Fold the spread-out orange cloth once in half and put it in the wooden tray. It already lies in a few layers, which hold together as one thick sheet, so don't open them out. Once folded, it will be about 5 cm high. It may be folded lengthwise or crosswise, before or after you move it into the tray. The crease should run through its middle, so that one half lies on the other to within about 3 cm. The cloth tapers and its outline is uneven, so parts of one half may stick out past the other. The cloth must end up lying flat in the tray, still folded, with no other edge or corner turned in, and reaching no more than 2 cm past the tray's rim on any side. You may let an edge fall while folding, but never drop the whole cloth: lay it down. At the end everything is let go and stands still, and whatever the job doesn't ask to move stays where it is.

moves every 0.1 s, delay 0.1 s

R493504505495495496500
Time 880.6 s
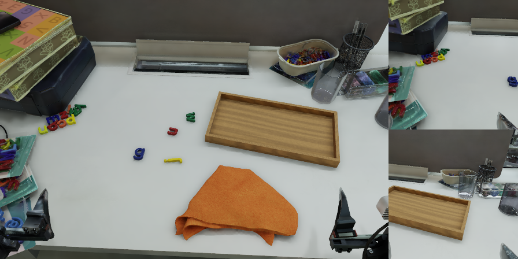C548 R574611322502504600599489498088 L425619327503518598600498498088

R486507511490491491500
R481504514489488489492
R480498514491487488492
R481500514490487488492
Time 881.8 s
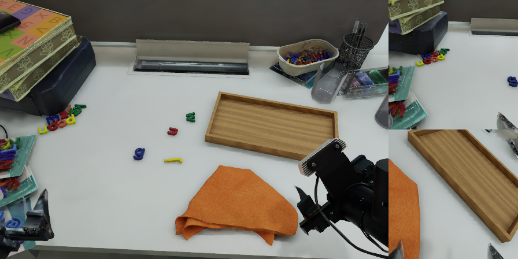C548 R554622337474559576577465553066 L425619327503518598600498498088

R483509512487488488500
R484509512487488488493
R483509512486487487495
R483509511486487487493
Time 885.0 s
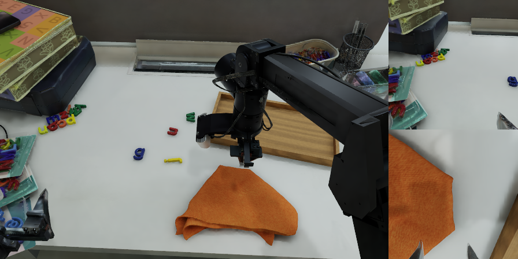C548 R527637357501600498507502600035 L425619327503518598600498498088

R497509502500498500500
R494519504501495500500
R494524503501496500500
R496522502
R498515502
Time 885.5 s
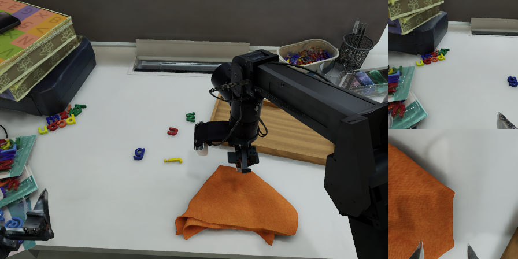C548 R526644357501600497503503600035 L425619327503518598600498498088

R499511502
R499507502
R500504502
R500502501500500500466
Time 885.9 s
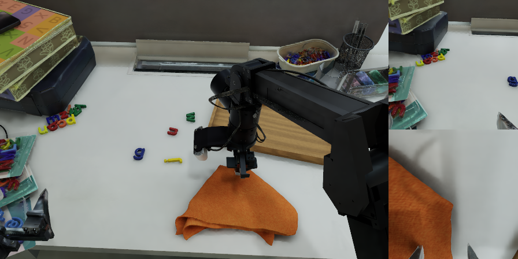C548 R526647358501600498503502600035 L425619327503518598600498498088

R500502501500500500466
R500502501500500500480
R500501501500500500492
R500500500500500500492
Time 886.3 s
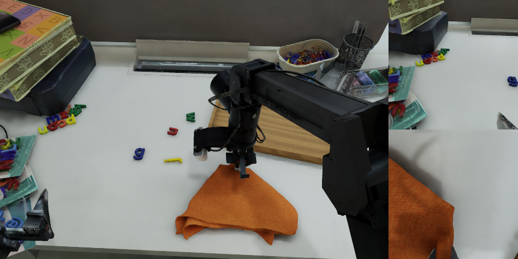C548 R526647358501600498503502600009 L425619327503518598600498498088

R500500500500500500492
R501488499501500500492
R501476499502500500492
R505460495507500500492
R508450491511500499492
R506465494508500499492
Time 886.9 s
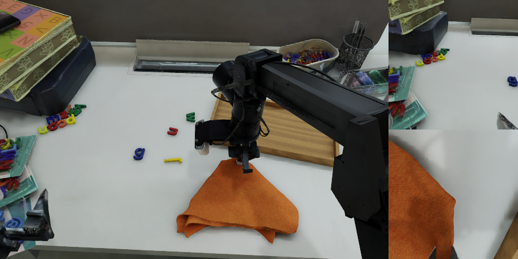C548 R527635356500600505503495600009 L425619327503518598600498498088

R502487498504500499492
R501500499
R501500500
hold
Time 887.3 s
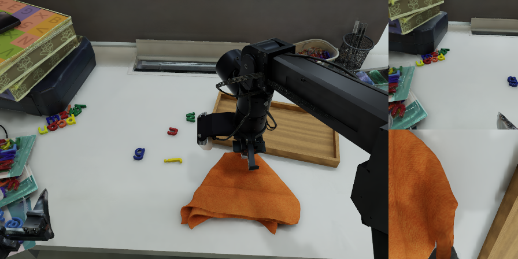C548 R528632356501600507502493600009 L425619327503518598600498498088

hold
hold
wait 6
R512496507504501500492
R525493514509502500492
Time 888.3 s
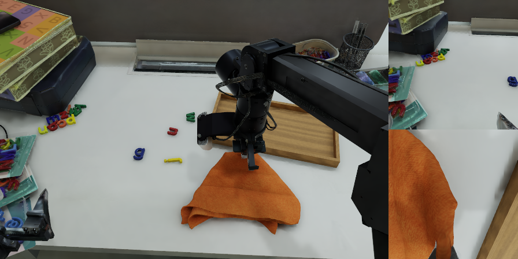C548 R528632356501600509503491600009 L425619327503519598600498498088

R534490520512502499492
R531489527513504499492
R525489531513506499492
R517491527511505499492
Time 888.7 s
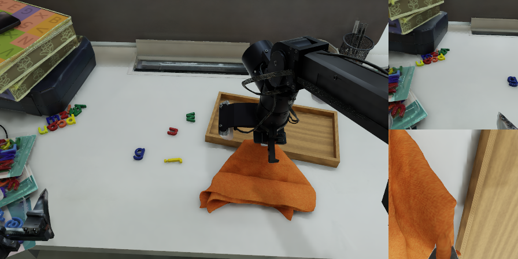C548 R539628363503598522508478597009 L425619327503519598600498498088

R513491530511507498492
R510490536511509498492
R509492535511509498492
R510497534510508498492
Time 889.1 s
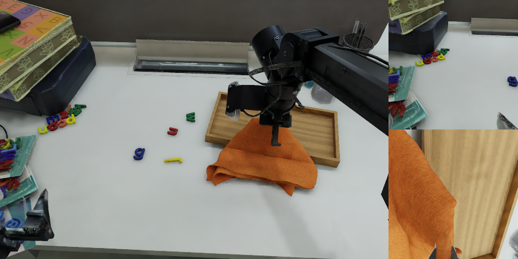C548 R545624376509593536517463591009 L425619327503519598600498498088

R510497538510508498492
R510497541511508498493
R511498541511507497493
R512499541511507497493
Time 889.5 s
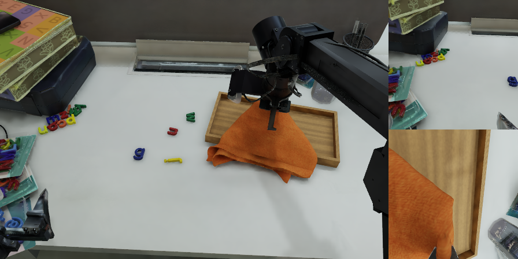C548 R548623389515587546523452584009 L425619327503519598600498498088

R512499542512506497493
R509499529508504497493
R508499530509504497493
R509499535511504496493
